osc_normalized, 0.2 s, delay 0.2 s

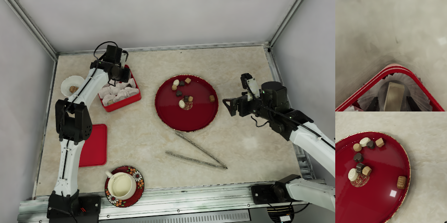R 351 -248 183, 66 40 -63, 36 -91 -20, 90. L 584 218 33, 45 -14 -88, -30 -95 0, 28. Camera -10 37 927, 40 -2 -92, -6 -100 0

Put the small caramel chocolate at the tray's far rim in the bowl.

[0.000, 0.000, 0.000, 0.000, 0.000, 0.000, -1.00, 0.015, -0.008, 0.191, -0.017, -0.073, 0.001, 0.41]
